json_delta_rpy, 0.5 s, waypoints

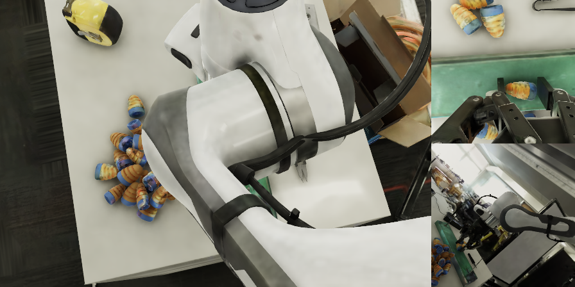R 674 102 41, -1 0 -100, -100 -7 1, 42. Camera 462 148 700, 26 -2 -97, -8 -100 0

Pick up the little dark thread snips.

{"arm": {"position": {"x": -12.9, "y": -22.8, "z": 55.8}, "rotation": {"roll": 0.0, "pitch": -0.2, "yaw": -22.2}, "grip": 0.44}}
